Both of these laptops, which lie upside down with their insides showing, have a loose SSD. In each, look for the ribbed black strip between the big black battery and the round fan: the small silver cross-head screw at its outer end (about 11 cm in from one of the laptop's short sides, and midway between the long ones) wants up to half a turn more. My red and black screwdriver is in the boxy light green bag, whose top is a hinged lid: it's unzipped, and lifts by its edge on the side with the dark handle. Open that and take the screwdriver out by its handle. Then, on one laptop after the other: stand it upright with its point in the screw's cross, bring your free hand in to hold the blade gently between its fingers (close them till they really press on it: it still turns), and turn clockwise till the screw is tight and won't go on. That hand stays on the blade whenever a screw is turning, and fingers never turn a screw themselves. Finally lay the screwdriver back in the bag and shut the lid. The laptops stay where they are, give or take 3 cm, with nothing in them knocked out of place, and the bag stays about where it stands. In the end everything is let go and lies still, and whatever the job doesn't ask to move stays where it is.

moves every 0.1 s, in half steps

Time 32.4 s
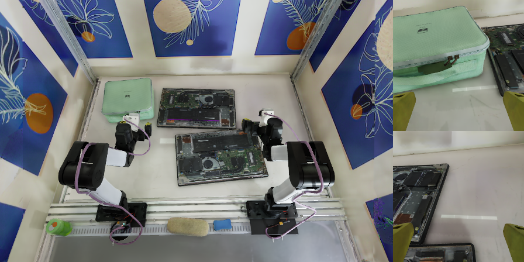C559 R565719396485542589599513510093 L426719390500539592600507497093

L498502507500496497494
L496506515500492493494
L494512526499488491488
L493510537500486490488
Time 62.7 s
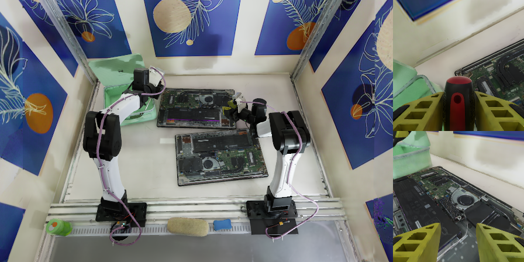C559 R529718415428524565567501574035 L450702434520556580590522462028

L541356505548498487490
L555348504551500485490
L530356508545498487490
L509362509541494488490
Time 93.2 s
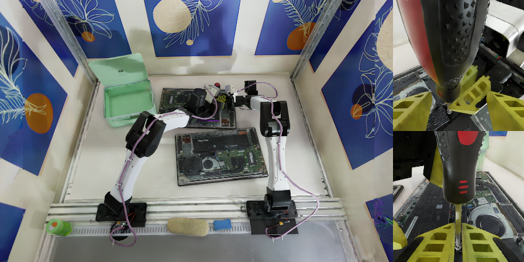C559 R517726425401514505505502600004 L522716422559541570579490439057

R500504500 L490346530531450502500
R500504500 L492348526534464495500
R500504500 L492352526535476490500
R500504500 L496348525535484487500
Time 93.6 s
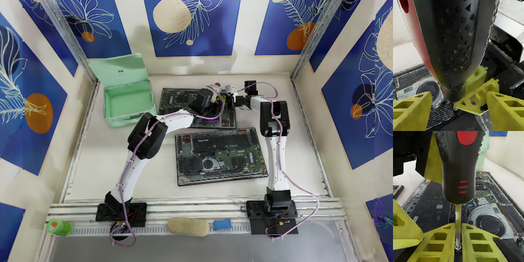C559 R517726425401514504505502600004 L521717423546546576587495450057

R500504500 L502344523537488486500
R502504499 L506344522538490485500
R500504500 L507350520537492486500
L508372514529480492500
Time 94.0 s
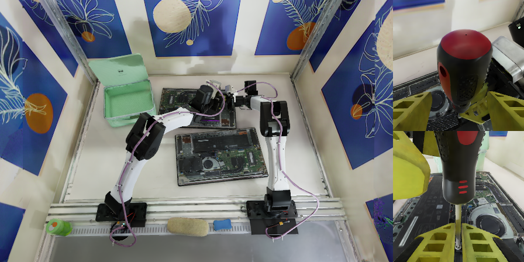C559 R517726425401514504505502600004 L521706425543539581589497455057

R500504500 L507410510516468498493
L502456506502456506493
R500504500 L494504502491466509495
L484542502487476509500
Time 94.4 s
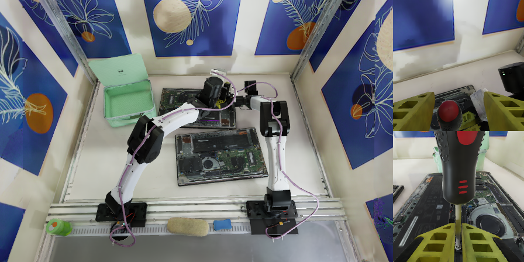C559 R517726425401514504505502600004 L525687425532530590594498467051

L479576505485486511500
L484582505485490511500
L489574505489494508500
L492570506489496505500
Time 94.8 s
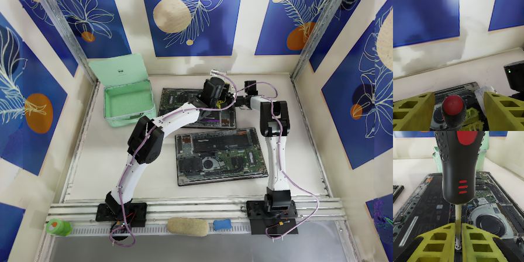C559 R517726425401514504505502600004 L523689425527533590596499471051

L495568506492498506500
L496562505492498506500
L495546504494500505500
L497522502
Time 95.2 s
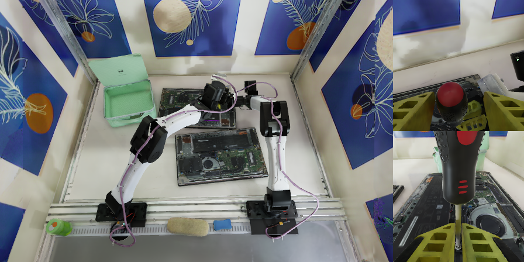C559 R517726425401514504505502600004 L523697425526537589596501472051

L496504501
L497496502
L498496501
L501492502
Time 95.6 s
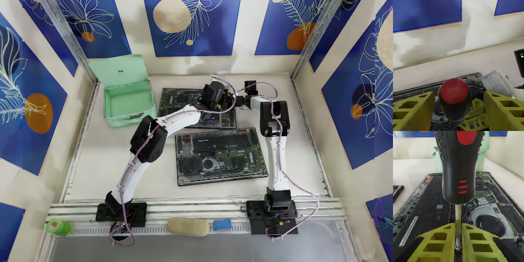C559 R517726425401514504505502600004 L522698426525538589596501472051

L503490500
L504492499
L504492499
L504492499
L504492499
L504492499
L503492500
L503492500
L503492500
L503492500
L502492499
L500492500
L500494500
L502494499
L500496500
L500496500
L500496500
L500496500
L500496500
L500496500
L500496500
hold
L500496500
L500498503
L499498508
L500498507500500500492
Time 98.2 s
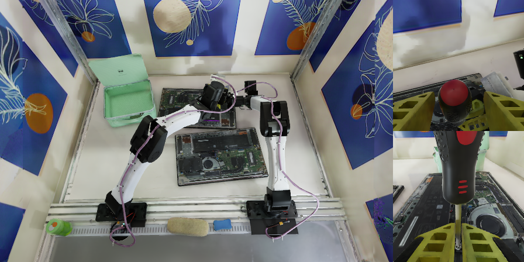C559 R517726425401514504505502600004 L522698426526537589596501472049

L499498508500498500492
L500498507500498500495
L500498507
L500498507
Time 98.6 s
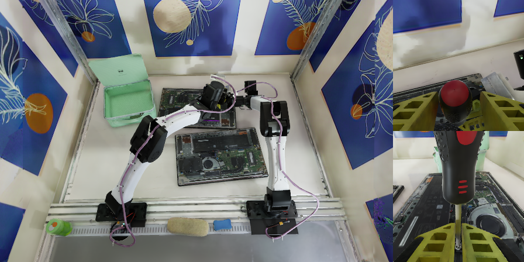C559 R517726425401514504505502600004 L522697426526537589596501472043

L502498506
L501502504500500500494
L500512503498500501493
L498520501
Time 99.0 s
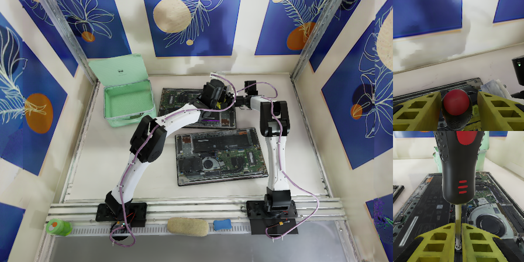C559 R517726425401514504505502600004 L522695427526535590596500472037

L499518498
L499518498
L500518497
L500520497498500504464
L499520498498500504464
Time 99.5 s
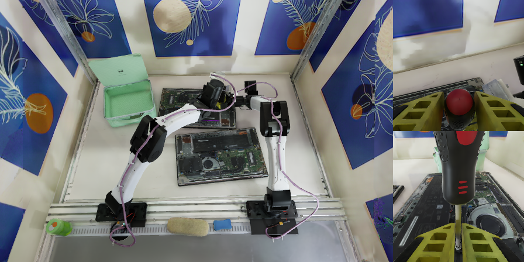C559 R517726425401514504504502600004 L522695427525536590596500473031

L500522497497500502471
L500524497497500502471
L500522497497500502471
L502522496
L502522496
L502522496
L502522496
L502522496
L502522496
L502522496
L500522497
L499520498
L500522497497506502490
L500524497497512502490
L504524495497530502490
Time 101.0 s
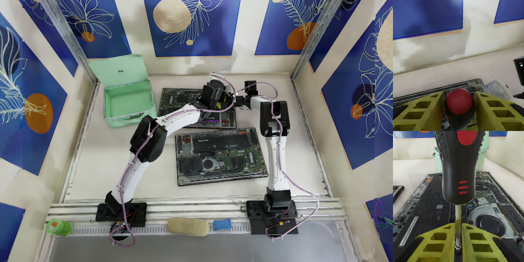C559 R517726425401514504505502600004 L522695428527533590596500472030

L506524491495544504490
R500500497 L508524487492558503490
L509524481492564506490
L509524479490568507490
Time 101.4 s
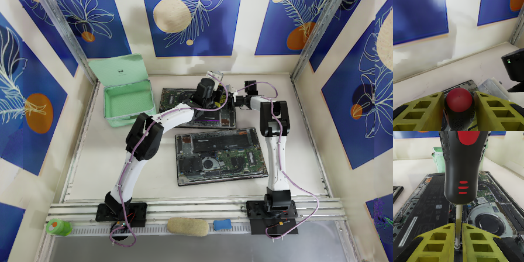C559 R517726426401514505505503600005 L523695429546531583588498452030

R500500497502498499508 L510524476491568509490
L509524471491568509490
L506524471493568510490
L505524469493568510490
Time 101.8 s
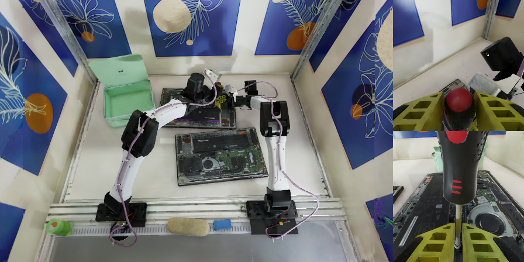C559 R517727426401514505505504600005 L523695428569530566570498428030

L504524472493568510490
L503524473493566510490
L500524473494564509490
R499496498 L498524474494560509490
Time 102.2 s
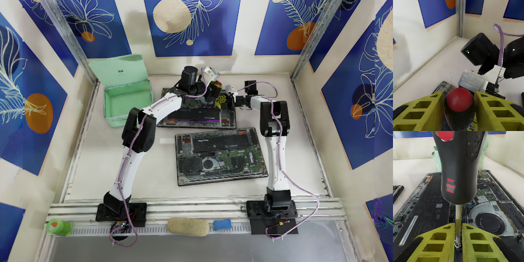C559 R517727425401515505505504600005 L524695427585531542545497411030

R499496498 L496524474496558508490
R499496498 L495524476496546508490
R499496498 L492524476496534508490
R497496500 L490524480497522510490
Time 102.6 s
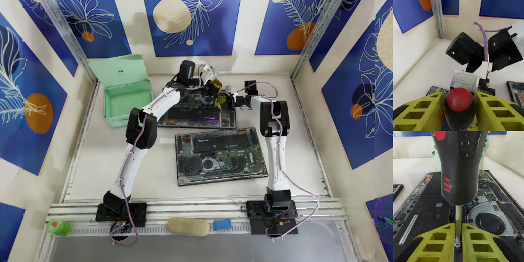C559 R517727425401515504505502600005 L524695426593530523525498403030

R497496500 L491524484494512509490
R498496501 L489524488494508509490
R498494501 L489524491491504509490
R498496501 L489524491491502509490
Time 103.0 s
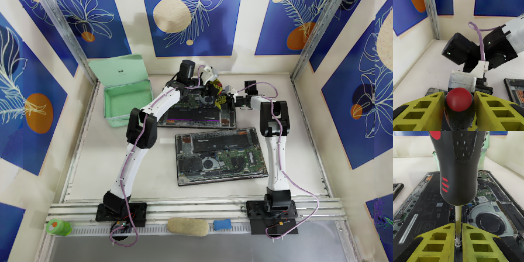C559 R517727425401515504504501600005 L525695425593530520521500402030

R498494501 L488522494491500509490
R498494501 L489522495490500507490
R498494501 L489522495490498507490
R498496501 L490520497489498505490
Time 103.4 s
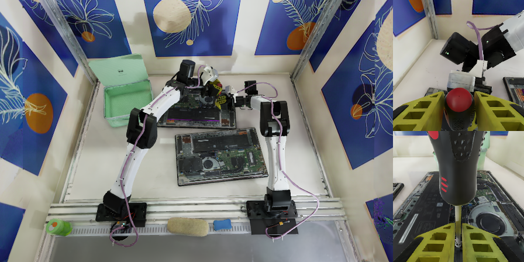C559 R517727425401515504504500600005 L525695424593530519520501402030

R498494501 L490520497489498505490
R498494501 L490520497489498505490
R498496501 L492520499489498505490
R498496501 L492520499491498504490
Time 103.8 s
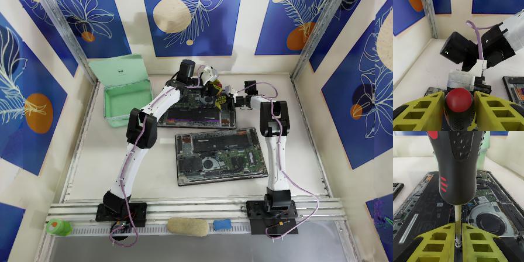C559 R517727425401515504504501600005 L524695424593531519519501402030

R498496501 L492520499491496504490
R498496501 L492520499491496504490
R498496501 L492520499491496504490
R500502500 L492520499491496504490
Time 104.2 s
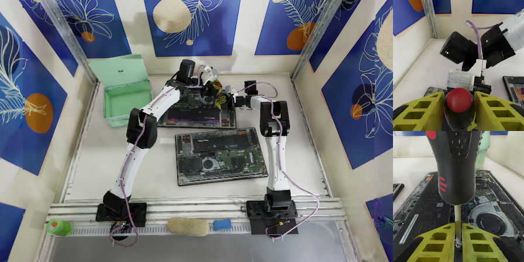C559 R517727425401515504504502600005 L524695424593531519519501402030

R499508498 L492520499491496504490
R499506498 L492520499491496504514
R499506498 L493520500491496504512
R499506498 L493520500491496504511
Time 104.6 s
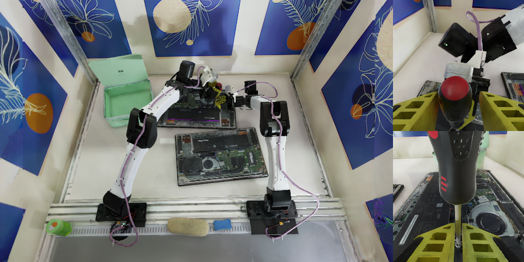C559 R517727425401515504505503600005 L522701424592536518521495402041

R500506497
R500506497 L510466500508500494500
R499506496 L514448502515502489500
R500506497 L520436500518504487509
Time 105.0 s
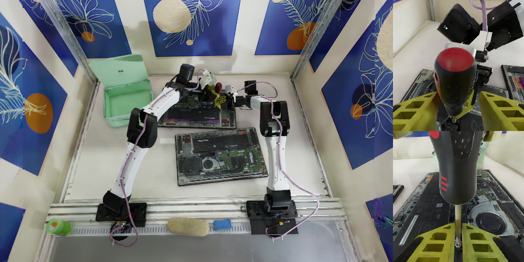C559 R517727425401515504505504600005 L521705424591539517522491403043

R499506496 L524426500521504485509
R500506497 L517422510523488484513
R500506497 L513420518521472482509
R500506497 L509422516518458484505
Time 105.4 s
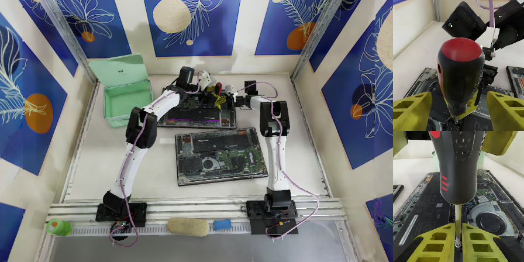C559 R517727425401515504505503600005 L521708424589538524529491405057

R500506497 L510402517521450485500
R500506497 L507388520523444484500
R500506497 L505384524524440482500
R500506497 L499392526523438484500
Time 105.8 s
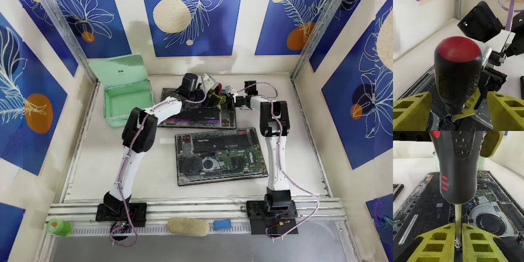C559 R517727425401514504504501600005 L522707423580539545551493414058

R500506497 L493404527519436486500
R500506497 L490412527517436490500
R500506497 L488414524517436493500
R502506499 L486414522517436493500
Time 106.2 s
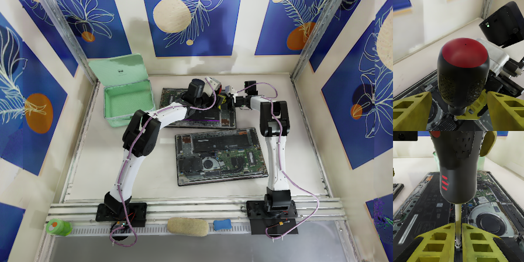C559 R517727425401514504504501600005 L522708424564542565573496431058

R502506499 L484414519515434494500
R502506499 L482418516515434494500
R500506497 L478422514512434496500
R502506499 L485416513514438495493
